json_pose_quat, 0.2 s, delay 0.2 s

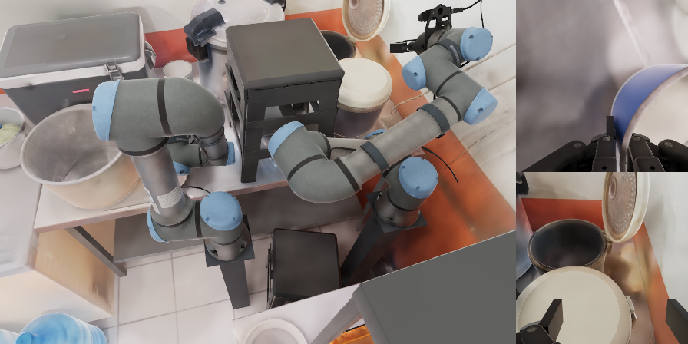R 370 -354 422, 83 0 -55, 1 -100 2, 87. L 402 362 42, 41 -17 -90, 83 -34 45, 7. Camera -468 275 1067, 56 -10 -82, -19 -98 -1
{"right": {"position": [0.370, -0.354, 0.422], "rotation": [0.008, 0.881, 0.012, 0.474], "gripper": 0.087}, "left": {"position": [0.402, 0.362, 0.042], "rotation": [0.191, 0.808, 0.542, 0.127], "gripper": 0.007}}

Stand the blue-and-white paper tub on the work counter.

{"left": {"position": [0.403, 0.361, 0.041], "rotation": [0.190, 0.807, 0.545, 0.127], "gripper": 0.034}}
